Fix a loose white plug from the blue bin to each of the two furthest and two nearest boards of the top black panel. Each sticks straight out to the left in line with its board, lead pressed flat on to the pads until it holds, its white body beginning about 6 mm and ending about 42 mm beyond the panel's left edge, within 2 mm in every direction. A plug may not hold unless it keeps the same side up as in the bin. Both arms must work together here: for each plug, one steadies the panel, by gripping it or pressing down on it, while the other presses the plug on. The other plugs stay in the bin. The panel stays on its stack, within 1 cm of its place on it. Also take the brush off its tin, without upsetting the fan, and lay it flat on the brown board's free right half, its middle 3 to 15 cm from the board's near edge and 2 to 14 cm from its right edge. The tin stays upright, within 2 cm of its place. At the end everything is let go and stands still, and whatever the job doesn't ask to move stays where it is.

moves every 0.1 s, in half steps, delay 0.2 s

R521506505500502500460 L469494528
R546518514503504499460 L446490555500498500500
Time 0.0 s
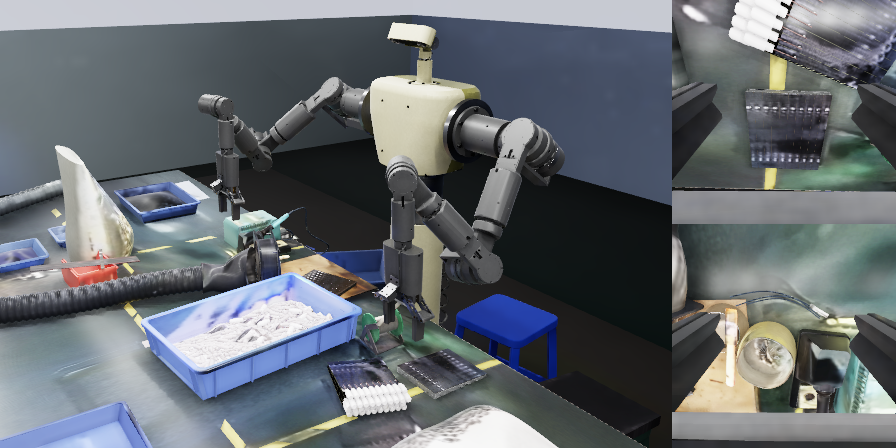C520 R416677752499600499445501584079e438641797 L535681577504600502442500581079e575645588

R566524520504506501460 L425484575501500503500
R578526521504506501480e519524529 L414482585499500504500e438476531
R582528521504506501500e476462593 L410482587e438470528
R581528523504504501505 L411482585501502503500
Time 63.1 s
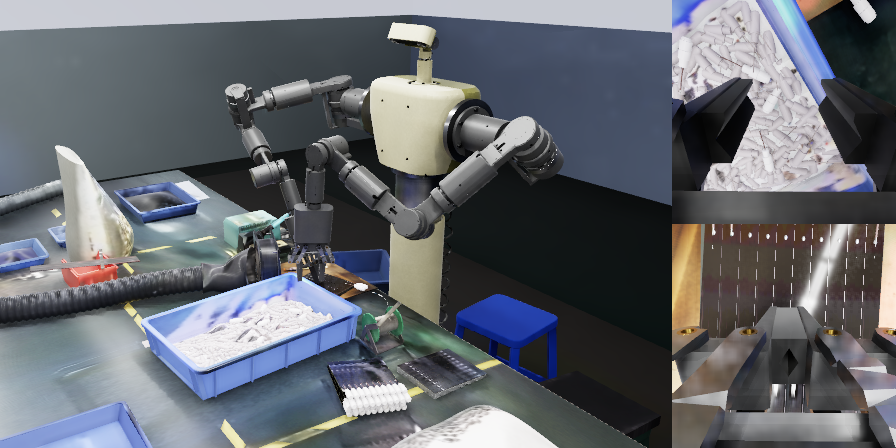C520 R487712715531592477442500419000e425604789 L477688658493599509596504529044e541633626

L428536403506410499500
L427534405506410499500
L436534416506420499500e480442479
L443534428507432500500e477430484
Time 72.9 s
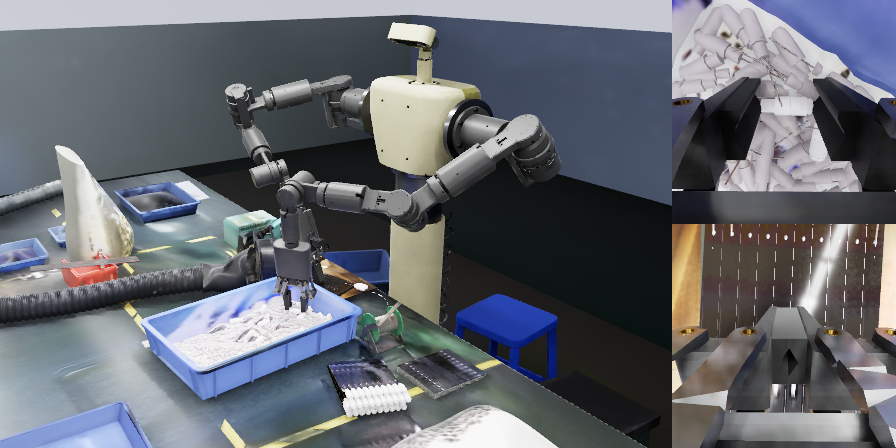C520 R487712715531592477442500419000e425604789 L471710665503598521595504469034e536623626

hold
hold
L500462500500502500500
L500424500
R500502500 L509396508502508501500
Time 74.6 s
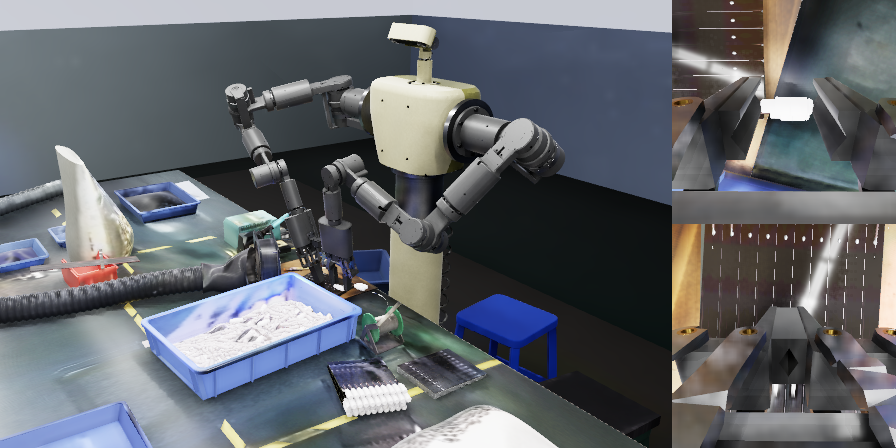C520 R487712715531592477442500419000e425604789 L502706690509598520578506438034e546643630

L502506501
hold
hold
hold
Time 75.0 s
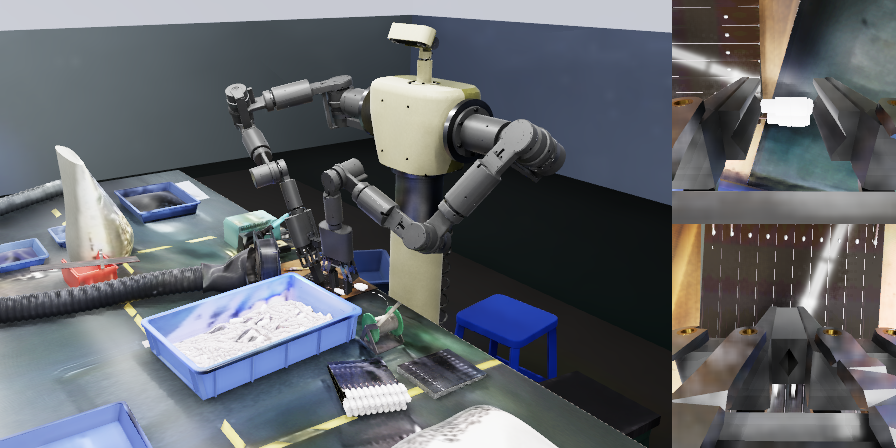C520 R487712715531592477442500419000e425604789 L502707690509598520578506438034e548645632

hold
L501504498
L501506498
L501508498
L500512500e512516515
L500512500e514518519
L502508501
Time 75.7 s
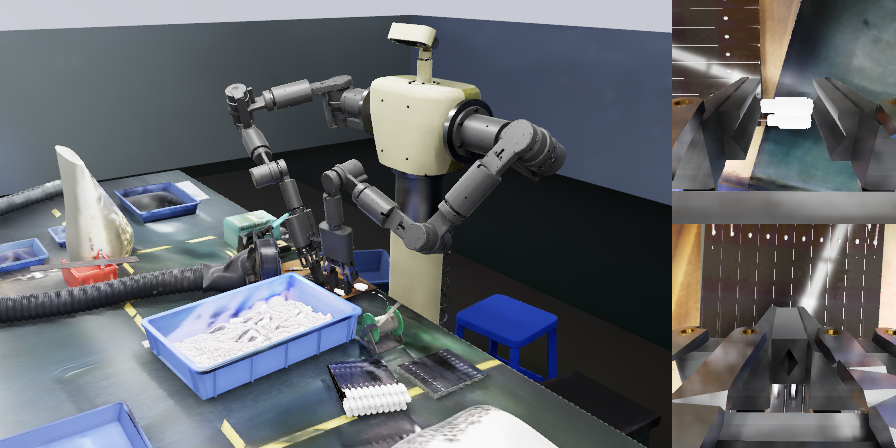C520 R487712715531592477442500419000e425604789 L502710689509598520578506438034e549646633

hold
hold
hold
hold
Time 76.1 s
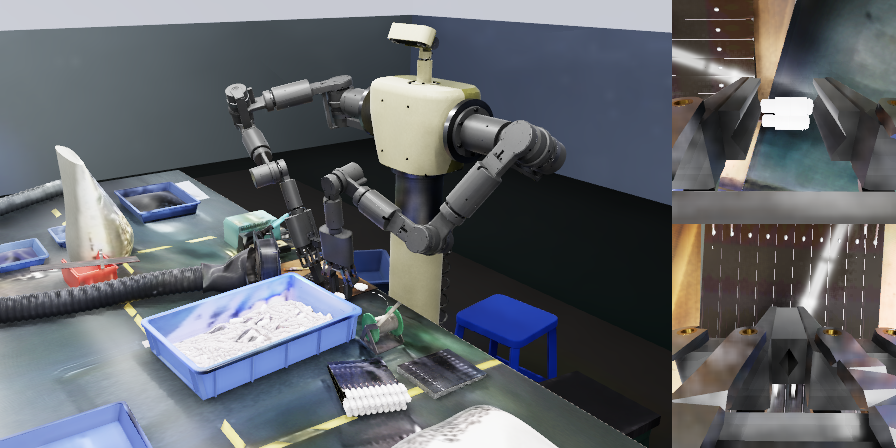C520 R487712715531592477442500419000e425604789 L502710689509598520578505438034e550647634

L500502500
L499502502
L499504502
L500504500
L500506500
L500506500e508510513
L500506500e510510514
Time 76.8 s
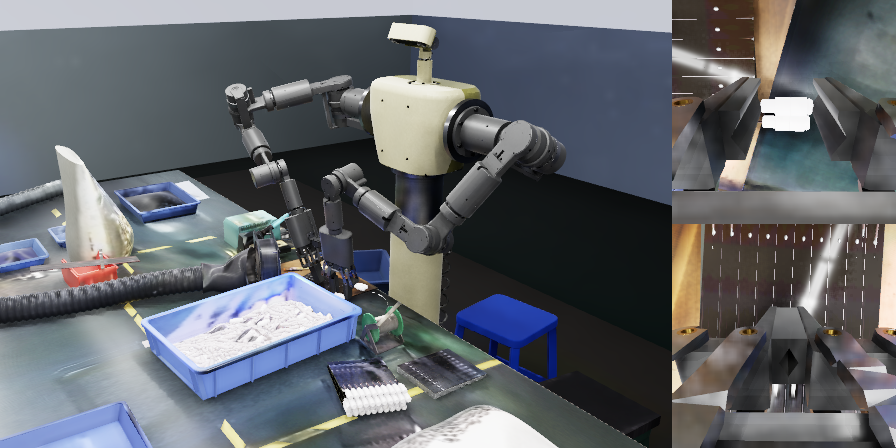C520 R487712715531592477442500419000e425604789 L502711689509598520578506438034e550648635

L499506502
L500506500
hold
L500504500
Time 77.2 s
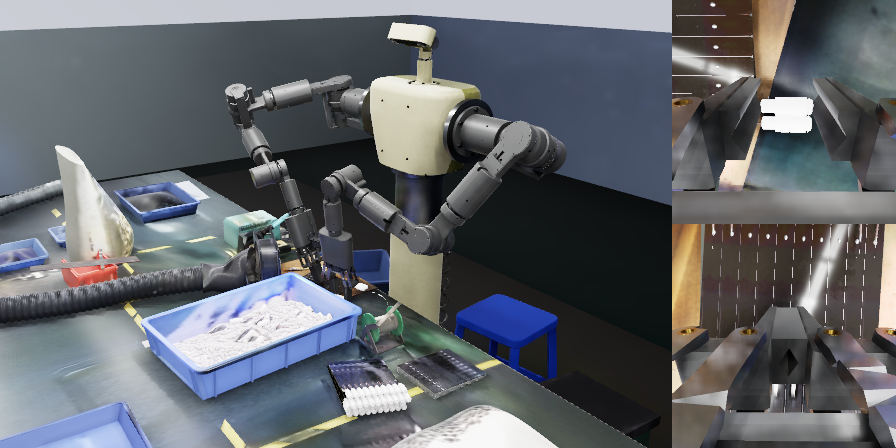C520 R487712715531592477442500419000e425604789 L502712689509598520578506438034e551649636

L500506500
L499506502
L499506502
hold
L500500500
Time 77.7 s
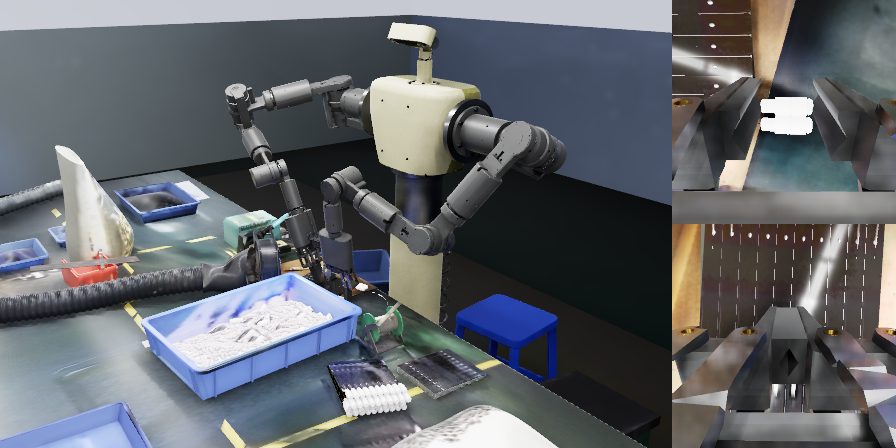C520 R487712715531592477442500419000e425604789 L502713689509598520578505438034e551649636

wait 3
L500502500500500500514
L500502500500500500511
L499500502500500500508
hold
hold
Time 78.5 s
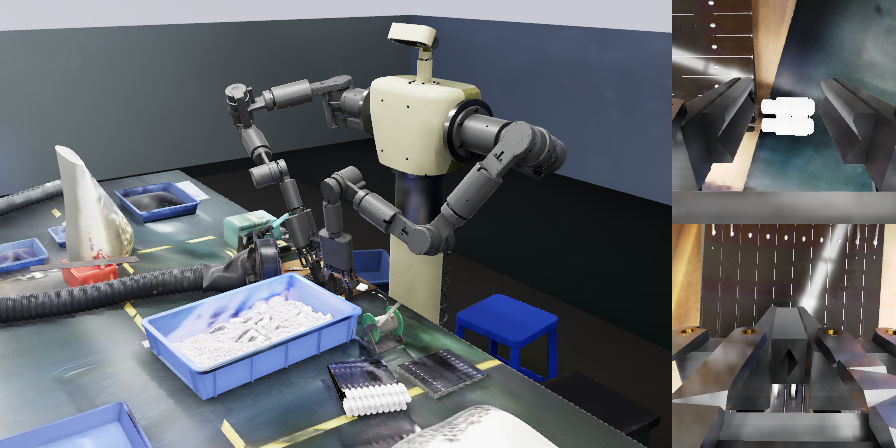C520 R487712715531592477442500419000e425604789 L502713689509598520578506438044e551649636

hold
L500504500
L499508502
L499504502
hold
L499490502
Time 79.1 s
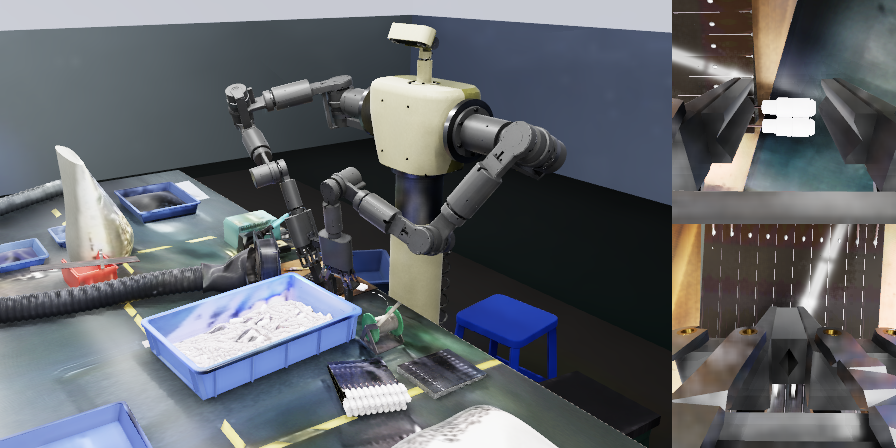C520 R487712715531592477442500419000e425604789 L502713690509598520578505438044e551649636

L501480503
L504472505
L506466509
L504480505
L500494500
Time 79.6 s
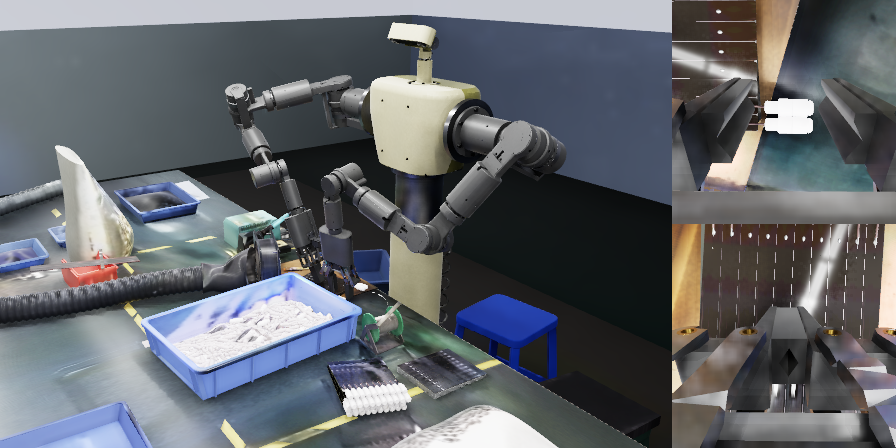C520 R487712715531592477442500419000e425604789 L503708691509598520578506438044e550647636

hold
R499500502
R493464510502502501500 L519460503502500501518
R489428519503506502500 L536418507505500503518
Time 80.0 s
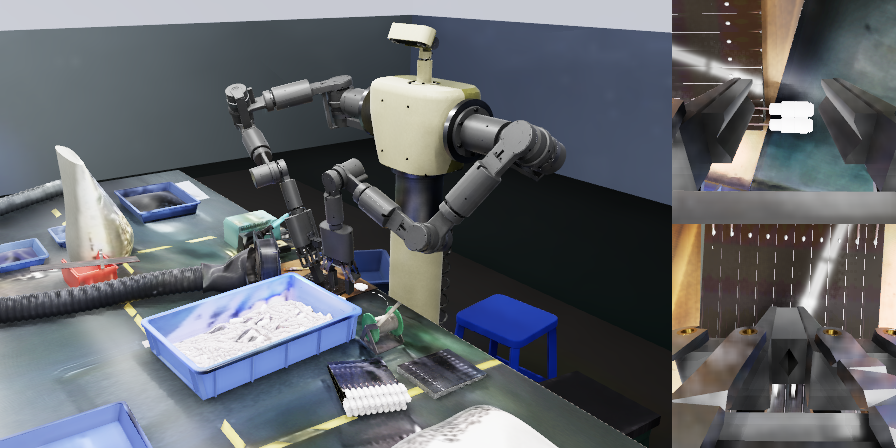C520 R487712715531592477442500419000e425602790 L503708691509598520578506438044e550647635

R478410540510522509540 L563412506509500511513
R471406558519536515540 L584420504509500518500
R471416560518538517540 L581440501511502512500
R473428559515538517534e507426507 L567456501511502502500
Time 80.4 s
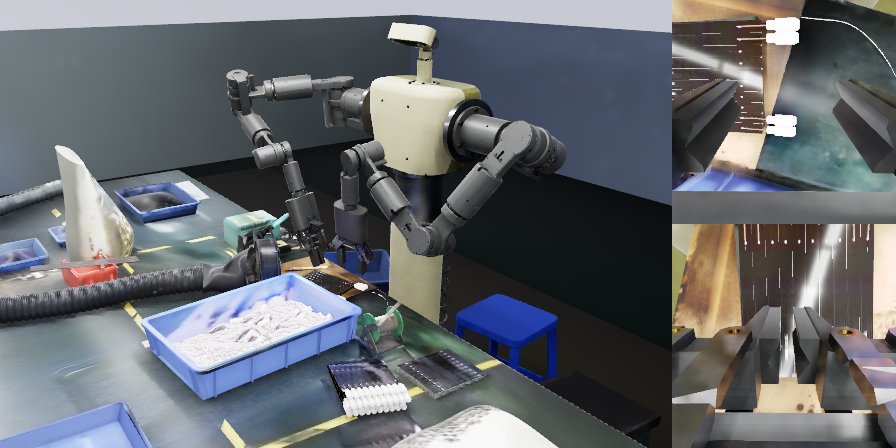C520 R485697725523596483430504429028e424590792 L515690693501597526578515439061e552650634

R478442548512530515521 L536480500
R483452537508524513512 L509496501e498498489
R492474519504512508500 Le496496488
R491492503
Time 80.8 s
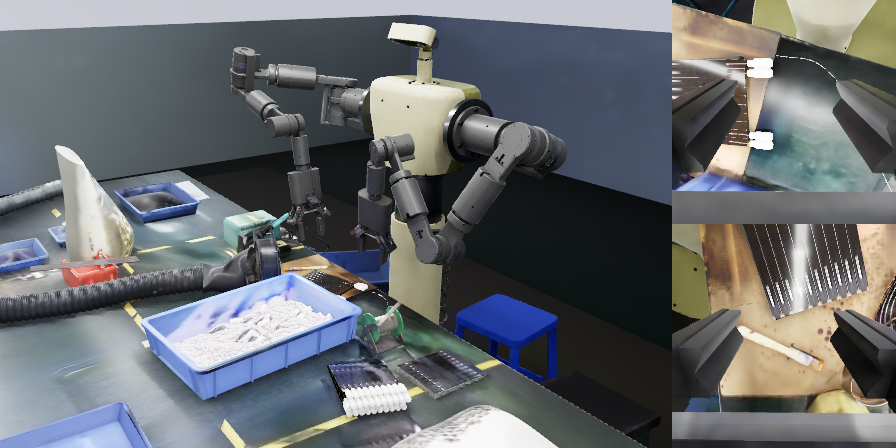C520 R480683736508599488414501450062e426573792 L524684693500595530577519439061e556654633

hold
hold
hold
hold
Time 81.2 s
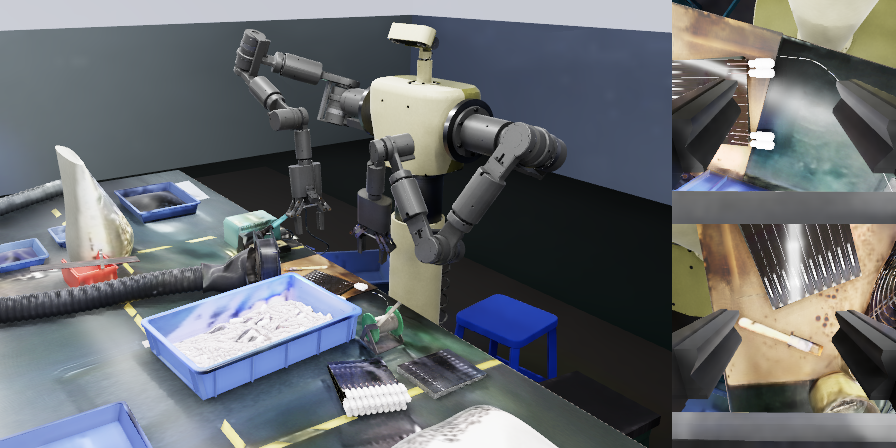C520 R479682736507599488414500450062e429564790 L523684693500595530577519439061e556653633

hold
hold
hold
hold
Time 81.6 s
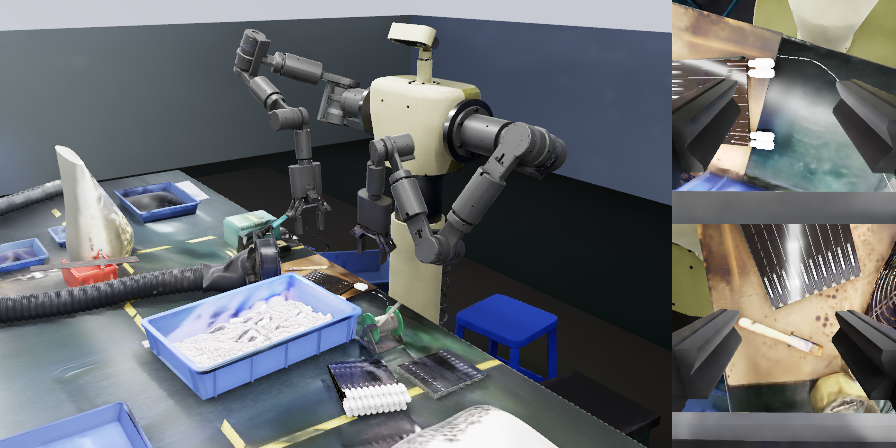C520 R479682736507599488414500450062e429564790 L523684693500595530577519439061e556653633

hold
hold
hold
hold
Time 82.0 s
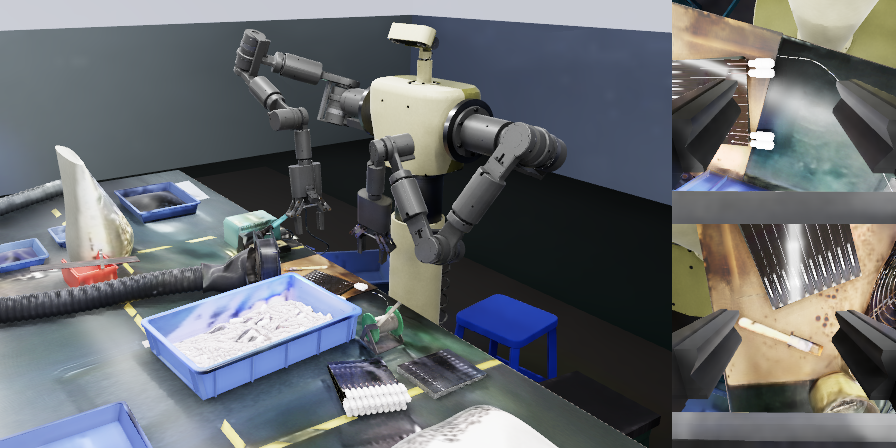C520 R479682736507599488414500450062e429564790 L523684693500595530577519439061e556653633

hold
hold
hold
hold
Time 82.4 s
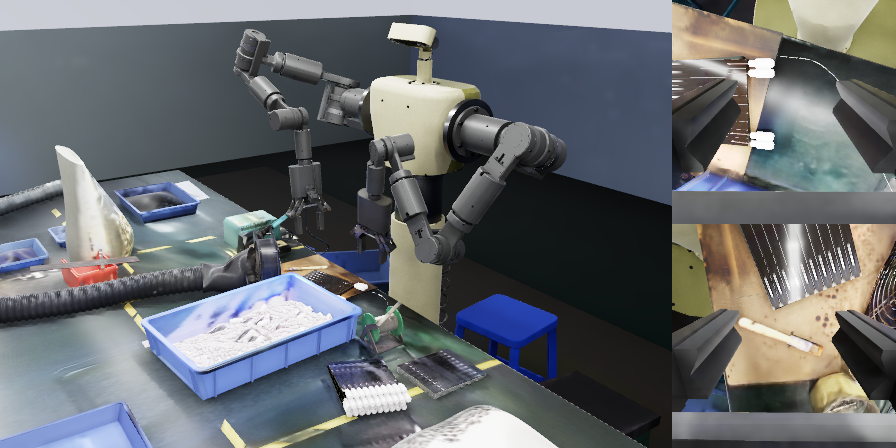C520 R479682736507599488414500450062e429564790 L523684693500595530577519439061e556653633

done
